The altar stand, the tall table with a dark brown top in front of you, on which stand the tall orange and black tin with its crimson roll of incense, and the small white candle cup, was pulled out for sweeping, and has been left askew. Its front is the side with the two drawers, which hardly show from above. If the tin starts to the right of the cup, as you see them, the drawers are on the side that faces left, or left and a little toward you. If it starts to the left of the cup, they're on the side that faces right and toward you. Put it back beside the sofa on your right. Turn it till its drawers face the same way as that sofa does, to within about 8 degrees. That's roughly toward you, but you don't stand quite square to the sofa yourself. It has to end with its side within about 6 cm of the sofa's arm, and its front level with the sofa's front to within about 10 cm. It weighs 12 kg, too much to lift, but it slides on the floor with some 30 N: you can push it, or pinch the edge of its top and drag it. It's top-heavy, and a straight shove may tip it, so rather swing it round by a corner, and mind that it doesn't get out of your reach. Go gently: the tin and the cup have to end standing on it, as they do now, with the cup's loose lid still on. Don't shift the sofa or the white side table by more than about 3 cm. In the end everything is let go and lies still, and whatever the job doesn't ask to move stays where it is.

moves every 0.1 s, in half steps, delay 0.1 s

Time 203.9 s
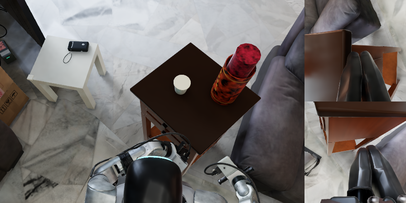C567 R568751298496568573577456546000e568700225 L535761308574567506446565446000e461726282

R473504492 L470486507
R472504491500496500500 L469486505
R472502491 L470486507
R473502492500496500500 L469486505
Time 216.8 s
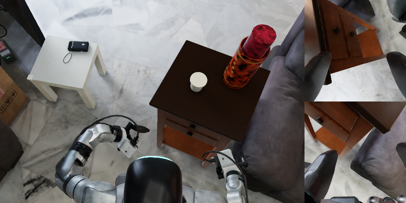C567 R571755303519566573588456517077e561711228 L492755321574567506447564445077e435713282

R501500488 L487502499
R501498488 L489502500
R501498488 L489504500
R501500488 L487504501
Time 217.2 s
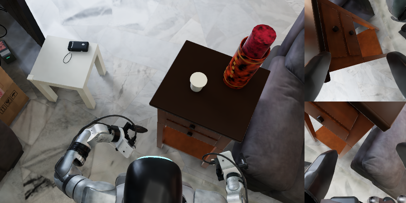C567 R571755302519566573588456517077e560710227 L490755321574567506447564445077e435713282

R500500489 L487502501
R500500491 L487502501
R500500489 L488500503
R501500488 L486502504
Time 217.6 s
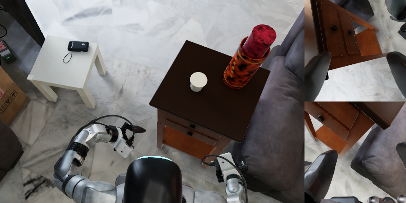C567 R571755300519566573588456517077e560710226 L488756321574567506447564445077e435713282

R501500488 L486502504
R501500493 L490500502
R502500495 L495500502
R502500495
